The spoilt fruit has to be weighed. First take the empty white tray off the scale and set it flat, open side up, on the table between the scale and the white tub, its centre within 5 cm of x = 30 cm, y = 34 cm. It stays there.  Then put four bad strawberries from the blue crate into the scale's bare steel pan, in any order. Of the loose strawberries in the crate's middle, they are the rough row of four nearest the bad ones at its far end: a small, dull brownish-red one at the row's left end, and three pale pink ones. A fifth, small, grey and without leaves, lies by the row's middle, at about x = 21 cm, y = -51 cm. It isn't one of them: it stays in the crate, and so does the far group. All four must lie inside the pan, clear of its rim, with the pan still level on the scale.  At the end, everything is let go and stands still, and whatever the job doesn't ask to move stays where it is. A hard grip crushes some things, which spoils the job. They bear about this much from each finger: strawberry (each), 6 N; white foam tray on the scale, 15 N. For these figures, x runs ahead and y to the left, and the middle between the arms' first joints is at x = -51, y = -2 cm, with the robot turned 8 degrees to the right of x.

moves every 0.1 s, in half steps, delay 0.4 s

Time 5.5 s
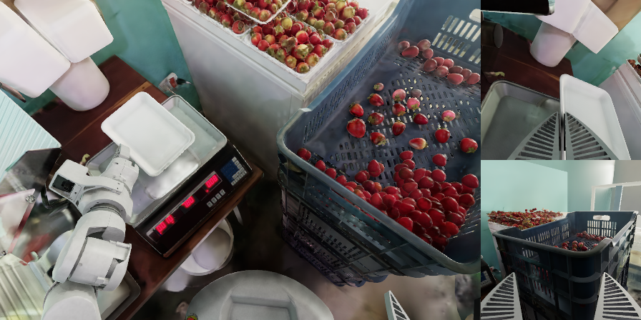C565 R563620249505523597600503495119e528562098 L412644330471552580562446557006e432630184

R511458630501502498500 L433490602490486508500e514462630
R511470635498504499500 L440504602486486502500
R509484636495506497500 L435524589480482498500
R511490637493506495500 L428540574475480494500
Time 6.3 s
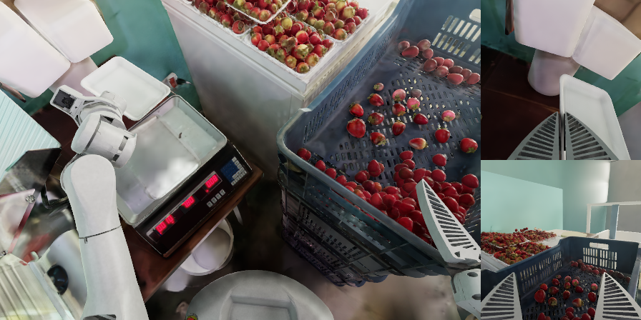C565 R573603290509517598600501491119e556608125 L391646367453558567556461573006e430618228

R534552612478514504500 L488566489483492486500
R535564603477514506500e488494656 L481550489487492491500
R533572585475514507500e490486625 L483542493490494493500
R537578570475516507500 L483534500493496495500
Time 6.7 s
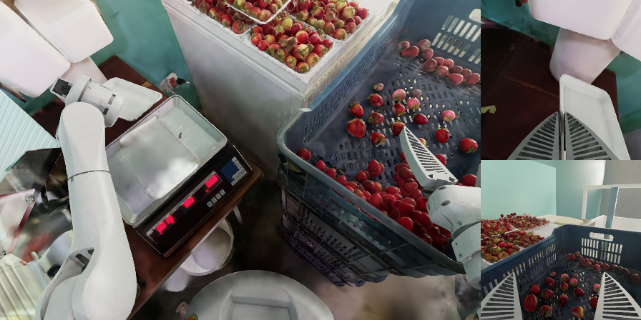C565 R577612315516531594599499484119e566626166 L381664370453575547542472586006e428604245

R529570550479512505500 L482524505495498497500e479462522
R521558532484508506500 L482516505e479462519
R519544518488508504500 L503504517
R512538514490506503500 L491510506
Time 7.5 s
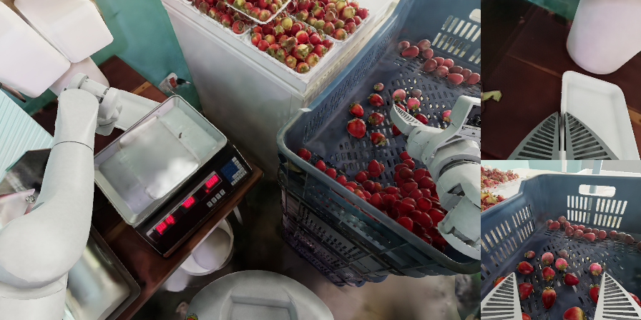C565 R589639339527557577594500467119e560623205 L377679369458583536536479591007e417588255

L496500499
hold
hold
hold
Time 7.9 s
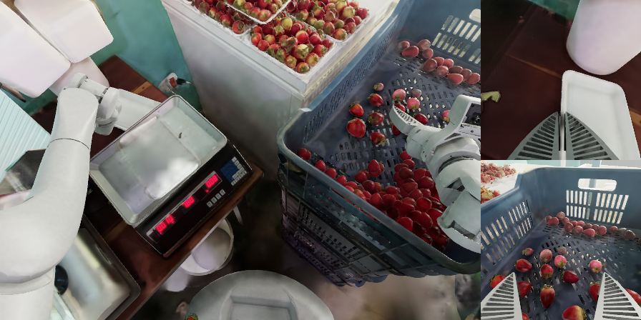C565 R589640340527559576594500467119e561623206 L377679369458583536536478591007e415585256

hold
hold
hold
hold
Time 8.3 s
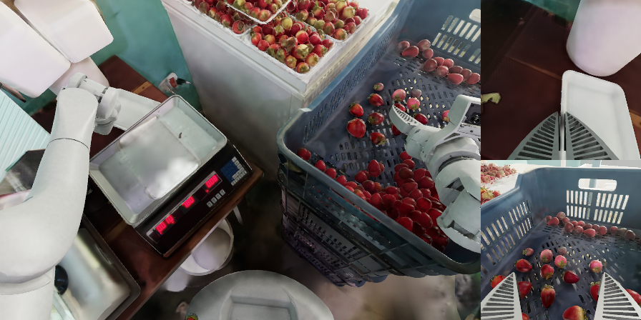C565 R589640340527559576594501467119e561623206 L376679369458583536536479591007e415585256

hold
R501500508501502498460 L500500500500500500522
R504502515502506497460 L500500500500500500522
R509502521502510497460 L510478492500506503513
R508500523503510500465 L520458485501512506500
R509500529504510498475 L545438471505522513500e607620428
R511502530504512498500 L558426460509526521500e608614412
R514502532504514498500 L566418441515530528500e598614388
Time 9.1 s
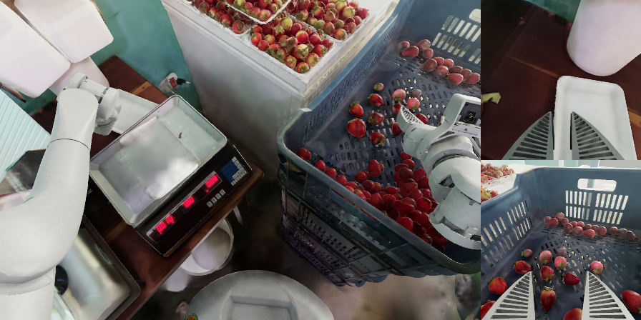C565 R589641342529558576593499464070e560623207 L375678369457583537536478591026e417587255

R516502533504516498500 L569420429518532530500e575606372
R517502531501516498500e450488536 L573434410516534529500e549600351
R518502530501518498500e442484540 L572452394513532526500
R510506524499516502500 L562472384511530522500
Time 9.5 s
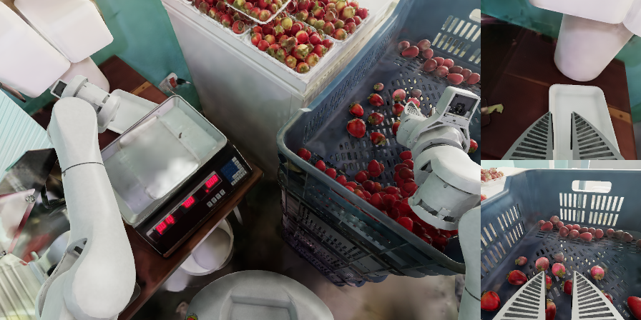C565 R591642347536556574590499457039e556622210 L381663366454575547550478584027e431605243

R516504519499516502500 L560482381509530519500
R522500511496516502500 L555492377506530516500
R524500504493516503500e450470543 L555496377504532515500e435522335
R529498496493514503500e448466542 L556500375502532514500e420504332
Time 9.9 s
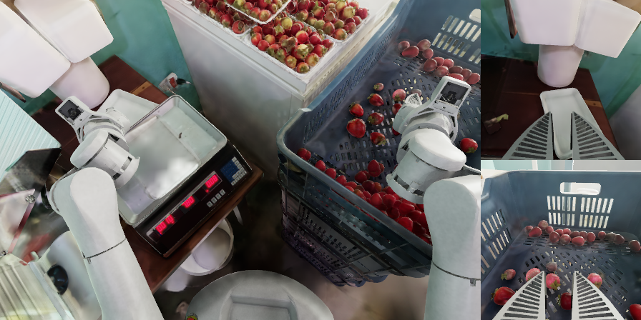C565 R596644352546555569584497446039e548619217 L396647351454558567572479566027e440623216

R509506494490508508500 L554502374502532514500
R514504488490508508500 L556504375502534511500
R519500484491508506500 L554506374499534512500
R516502484494506505500e473474525 L554506371498536510500
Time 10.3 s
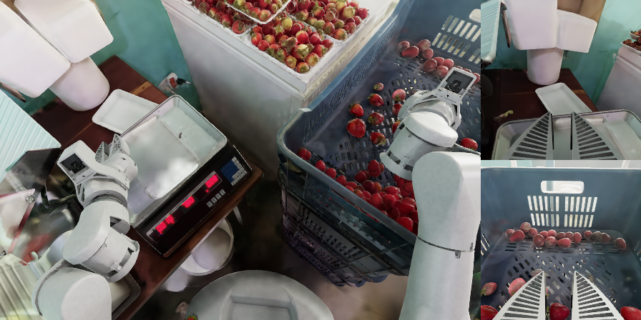C565 R602644353555557561577495436039e542615224 L408642328465548580586484548027e432629184

R513502485494504505500e469474523 L553506369498536510500
R497500490493502507500 L546506376498534510500
R505496489494502505500 L537506382498534510500
R509498487495502504500 L527502402499528509500
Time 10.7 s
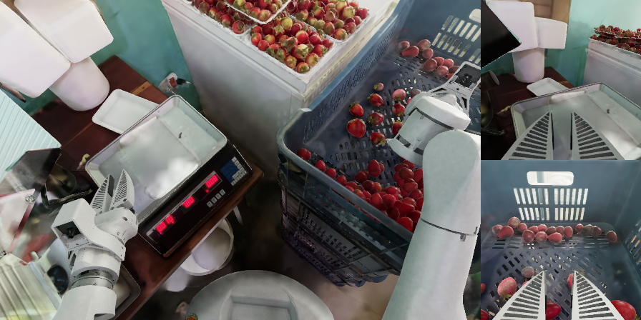C565 R605645351555563555573495432039e538610229 L417640308478544587595490529027e418623155

R509500487 L521502417500522507500
R506500487498502503500 L514500439499516504500
R508502486495502504500e484482513 L507504451498512503500
R502500494e485484511 L502504472498506503500
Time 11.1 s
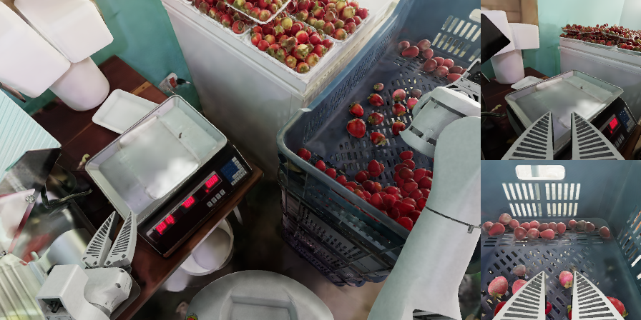C565 R608645348555567550571494430039e534606234 L427638282498541591600498503027e401593125

R489498505 L501508488
L501504498
hold
hold
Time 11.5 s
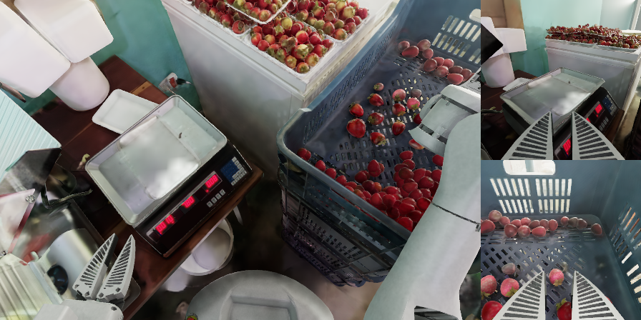C565 R611645345555569547570493429039e534604235 L429636272507541591600501492027e396575117

hold
hold
hold
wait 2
R514514512500496500500
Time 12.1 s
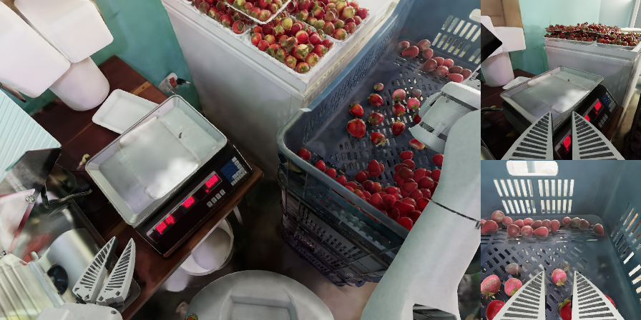C565 R610645346554569547570493429039e533603236 L429637271507541591600502491027e396573117

R527530524502490501500
R531530519501492498500
R525530510500496497500
R513526506
R508520503
R503514502
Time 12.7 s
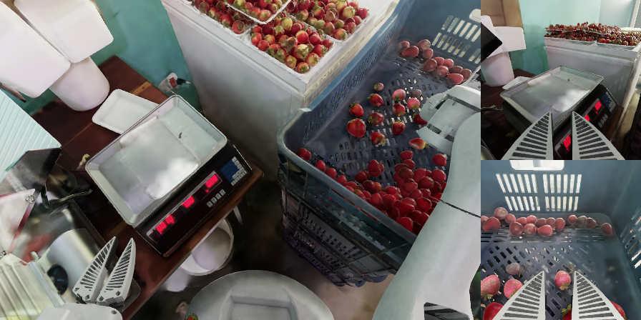C565 R611648348551570550573495432039e537604236 L429637271507542591600502492027e396573117

R502512501
R502506501
hold
hold
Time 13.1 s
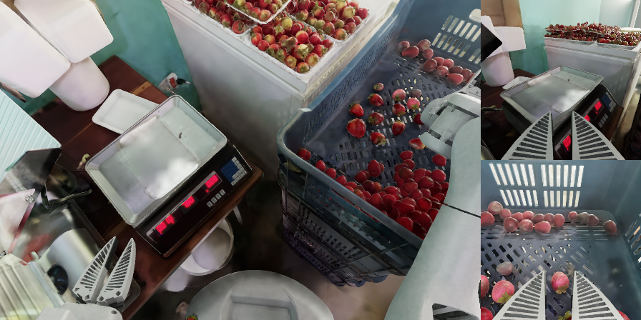C565 R614654350550570550575494434039e540605235 L429637271507542591600502492027e396573117

hold
hold
hold
R503500500501498498481
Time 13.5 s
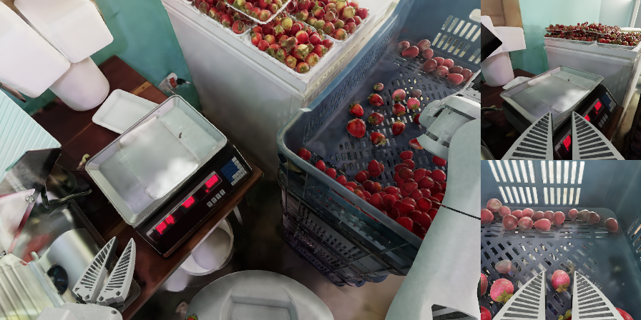C565 R614655350550570550575494434039e540606235 L429637271507542591600502492027e396573117

R501500498501498498481
R503498500500500500492
hold
hold
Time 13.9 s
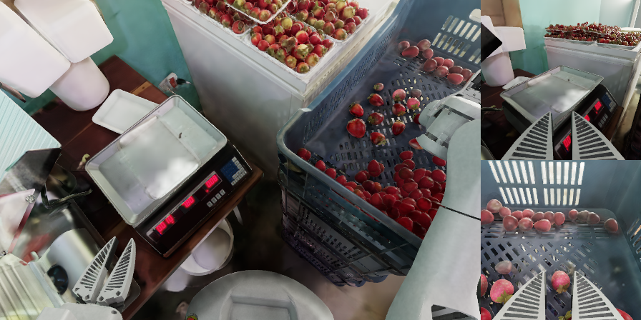C565 R614655350551570551575494434033e540606234 L429637271507542591600502492027e396573117

hold
R501482498
R501462498
R499444502
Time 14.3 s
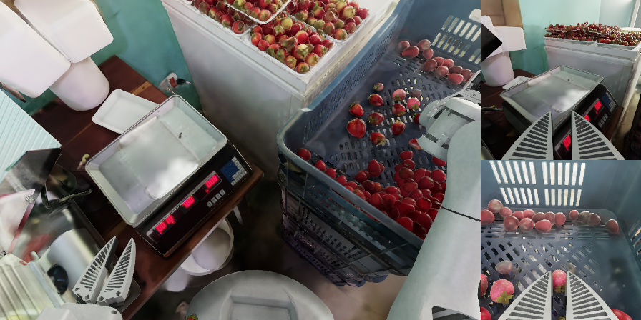C565 R614655350551569551575494434020e541606234 L429637271507542591600502492027e396573117

R496436502
R496458502
R498484503
hold
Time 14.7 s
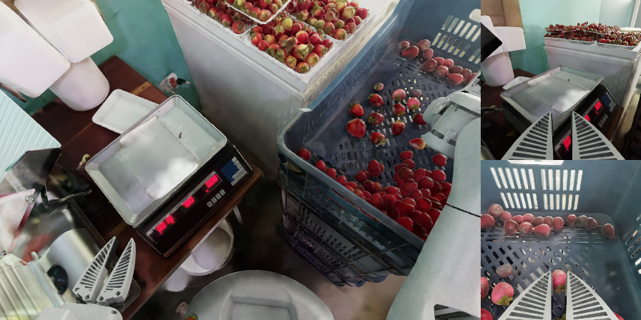C565 R615651350551570551575493434020e541605235 L429637271507542591600502492027e396573117

hold
hold
hold
R484470498512506494500
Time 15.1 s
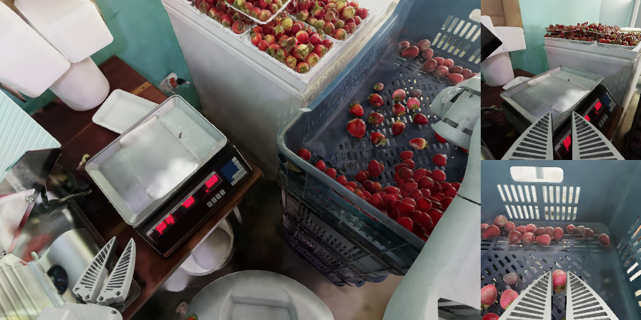C565 R615644350551569551575494434020e539603237 L429637271507542591600502492027e396573117

R471440499523512484500
R433426504530502482500
R408424506529492484500
R394430504524486487500
R387438504521482491500
R380446501517476493500
R375454500516472494500
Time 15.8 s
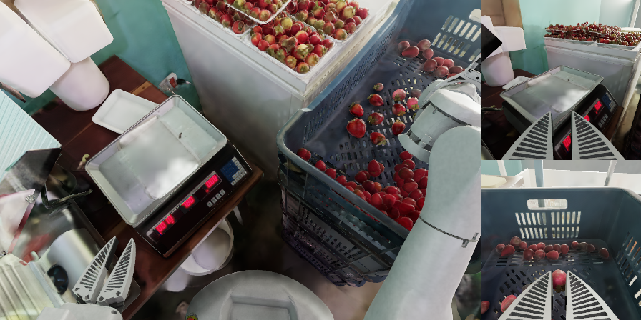C565 R605631351558555560573497432020e532609229 L429637271507542591600502492027e396573117

R372464498512472496500
R369470496508470499500e485518458
R366476496506468499500
R365484493504468501500
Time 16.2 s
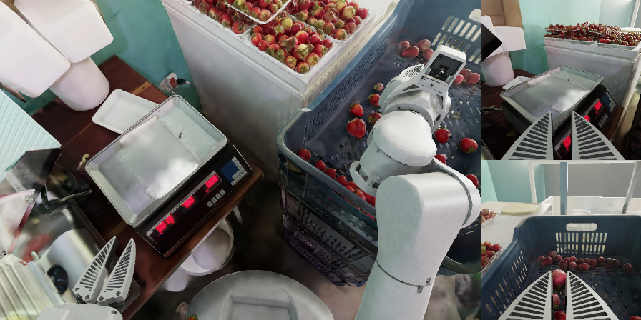C565 R581617353551541576583501444020e526616217 L429637271507542591600502492027e396573117

R364490492502468501500
R362496491500468500500
R360502490498468499500
R362508488497468500500
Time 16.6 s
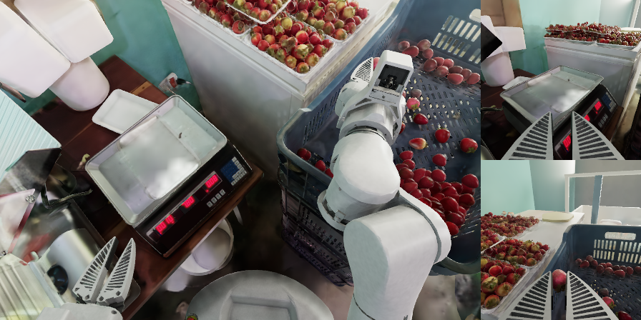C565 R553611352533536587593503463020e524620209 L429637271507542591600502492027e396573117

R361514485494466501500e512504501
R361516485496466499500e511502508
R372520488495470497500
R364528488491470499500
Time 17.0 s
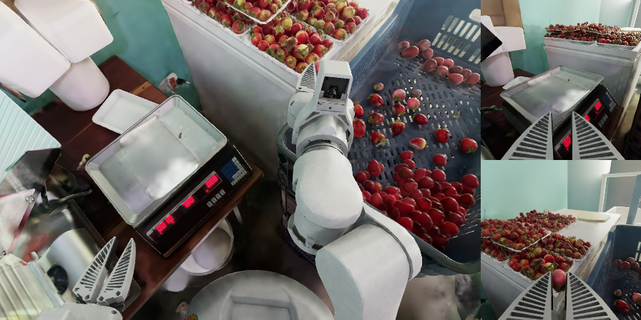C565 R524610351512536593599503486020e523621206 L429637271507542591600502492027e396573117

R364532488490470498500
R364534485490470498500e499486529
R367540485488472496500e501484533
R378544490490474493500
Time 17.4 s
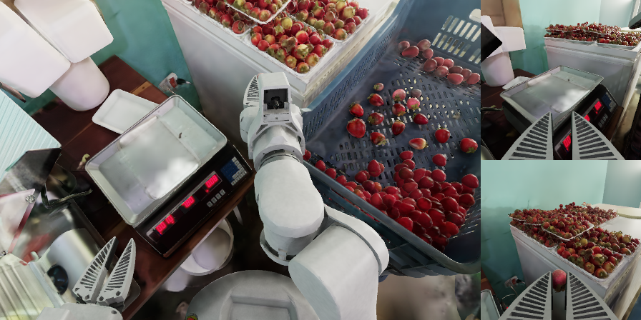C565 R500613348493539592600503506020e524621206 L429637271507542591600502492027e396573117

R376546491489474495500
R374548487487474494500
R374554487487476494500
R374558487486476492500
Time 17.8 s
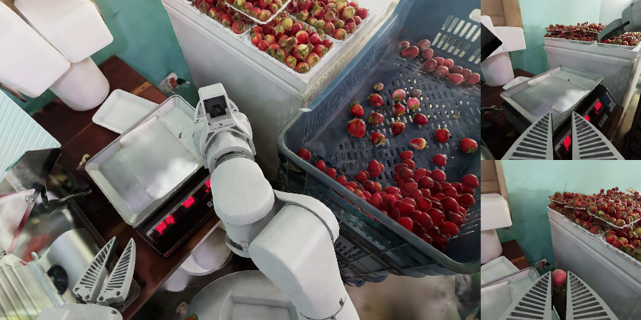C565 R468623344473548584596503529020e522618212 L429637271507542591600502492027e396573117

R386566488487478491500e482454551
R392568490487480491500e479448551
R429562504490488490500
R443552501493492493500
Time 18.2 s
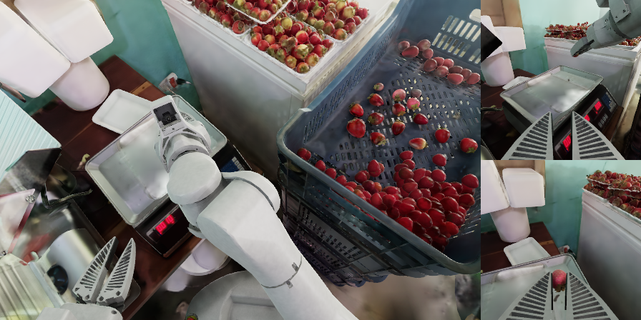C565 R443635341462558572589501546020e518612219 L429637271507542591600502492027e396573117

R461544500496494495500
R474538502497496498500e494480515
R486528502e502488514
R499520509
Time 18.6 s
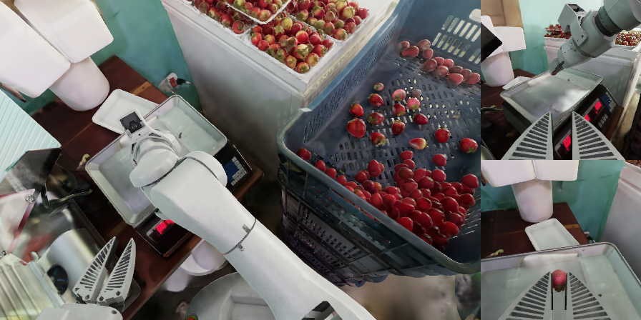C565 R426649338458566562583501556020e514603227 L429637271507542591600502492027e396573117

R501516506
R499514502
R499510502
R499506502e503496507
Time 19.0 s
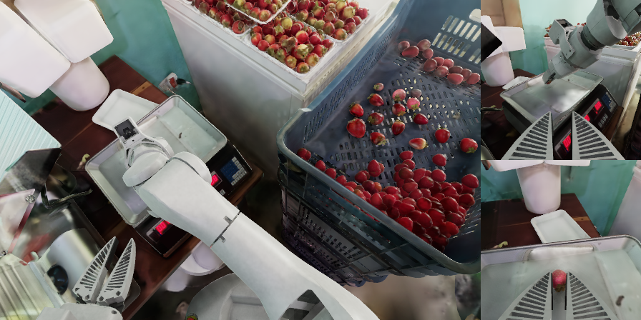C565 R420658338457569558581501558020e511599229 L429637271507542591600502492027e396573117

Re503494507
R502498504
hold
hold
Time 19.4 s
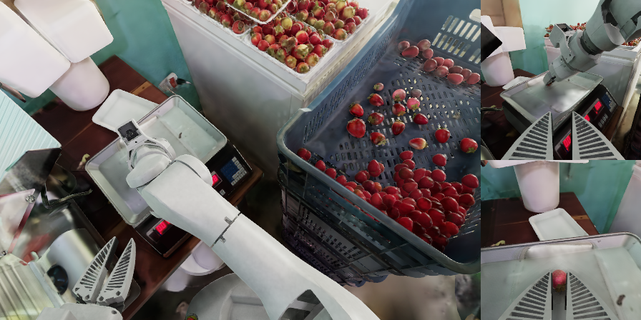C565 R420660338457569558581501558020e512599229 L429637271507542591600502492027e396573117

hold
R499498502501500498523
R499498502500500497523
R500500500498500499512
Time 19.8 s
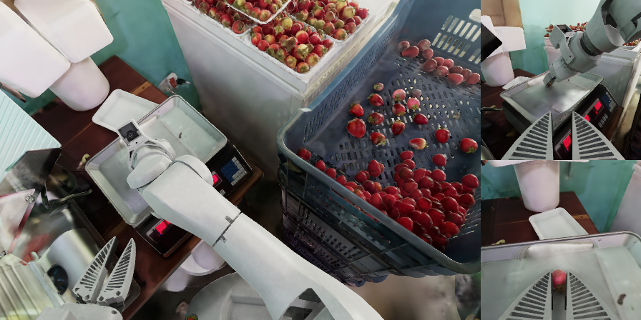C565 R420661338458569558581501558020e512599230 L429637271507542591600502492027e396573117

hold
hold
hold
hold
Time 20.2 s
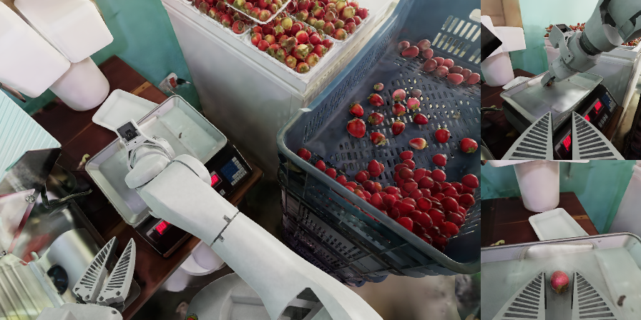C565 R420660338458569559581500558040e512599230 L429637271507542591600502492027e396573117

R503476500502500501500
R509450501503500502500
R536430501508504503500
R562424502512506504500
R588430500511506505500e569548492
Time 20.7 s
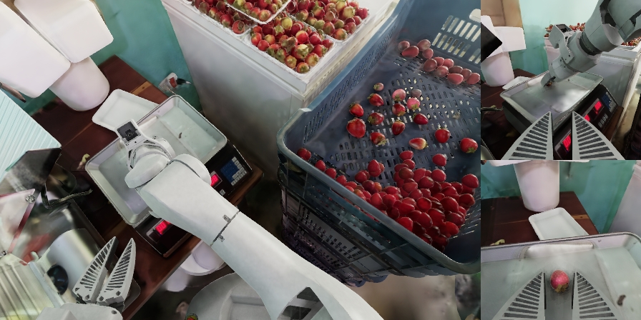C565 R420659338458569559581500558041e513599230 L429637271507542591600502492027e396573117

R606434502511510505500e576544490
R619438508512512504500
R619444505512512504500
R621450505510512502500
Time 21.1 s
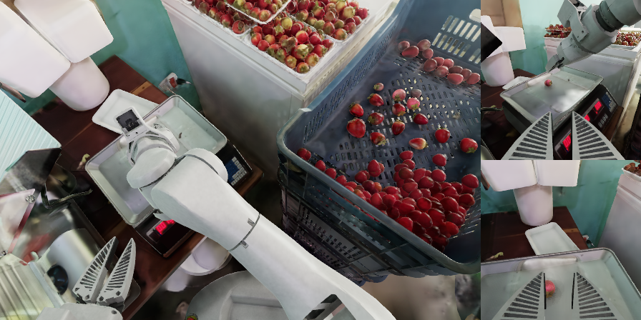C565 R428644339457564564583499556041e519604229 L429637271507542591600502492027e396573117

R621454502508512503500
R623458506508512503500
R623460506507512500500e570512491
R625464507506514499500e569506495
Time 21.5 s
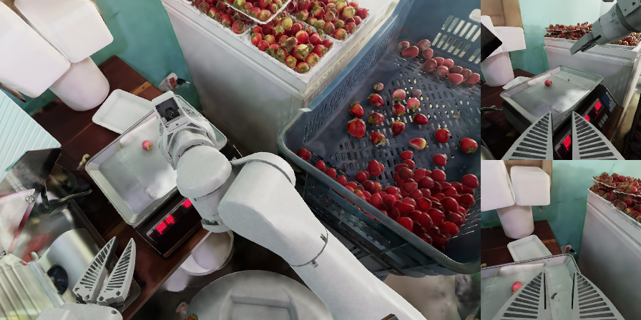C565 R451630341461557572587498549041e533611227 L429637271507542591600502492027e396573117

R632460514507514500500
R628466512506514499500
R628472509504514498500
R627478511501514498500e567490496
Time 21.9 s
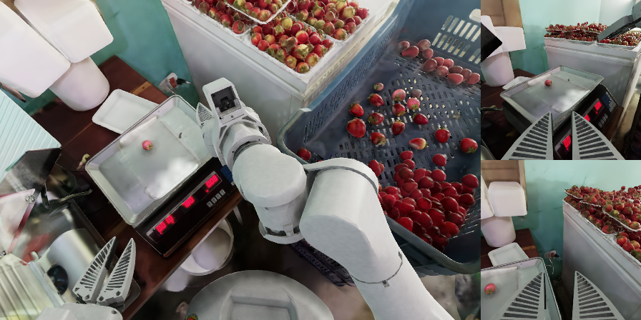C565 R476620342466552578591498541041e544615224 L429637271507542591600502492027e396573117

R627480514501514498500e576484500
R638478523501518498500
R633482523498518499500
R629498522494518498500e565470504
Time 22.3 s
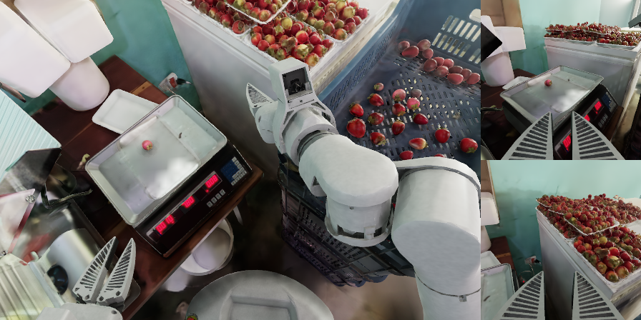C565 R502612345474549583595497532041e555615223 L429637271507542591600502492027e396573117

R631504526492518497500e574462506
R640508537491520496500
R636516539488520496500
R623536540482518497500
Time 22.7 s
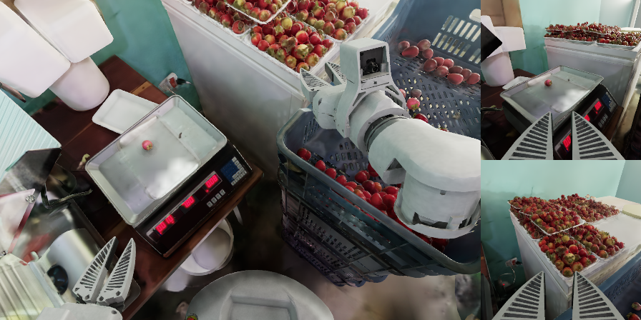C565 R528608348483550585598498521041e567611224 L429637271507542591600502492027e396573117

R617552543478518497500e539442532
R599572547475518497500e528438540
R597572556477520498500
R568580553477516498500
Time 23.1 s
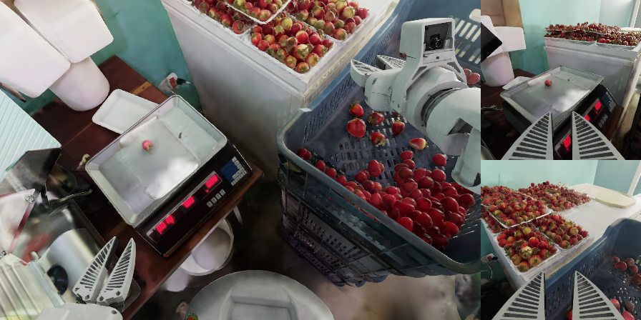C565 R554612355495557582600497508041e578603227 L429637271507542591600502492027e396573117

R541584546478514499500
R521568537486510502500e480460539
R511552530492506501500e487470525
R519532525
